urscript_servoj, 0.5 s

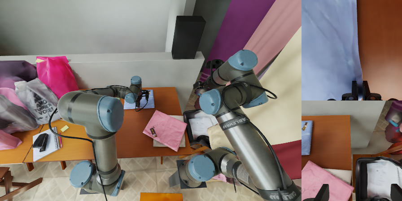R joints -73 -55 -112 -79 84 16, 371 -364 409, 43 0 -90, -1 -100 -1, 88. L joints -104 -114 -105 -51 91 76, 529 42 50, -1 0 -100, -100 0 1, 10. Camera -101 -34 919, 62 -3 -78, -4 -100 0
servoj([-1.2824, -0.9656, -1.9581, -1.3793, 1.4690, 0.2767]) # right
rq_move(0) # right
servoj([-1.8090, -1.9927, -1.8354, -0.8854, 1.5935, 1.3285]) # left
rq_move(227) # left

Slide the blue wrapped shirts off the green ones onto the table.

servoj([-2.0275, -2.1586, -1.5589, -1.0003, 1.5938, 1.1102]) # left
rq_move(254) # left
